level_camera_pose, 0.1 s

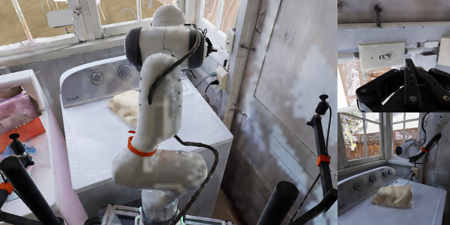R 228 629 1125, 89 28 37, -26 96 -9, 0. Camera 892, 0 68 73, 100 0 0
R557657531589528537474596491000

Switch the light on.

R558656534590521538480598492000
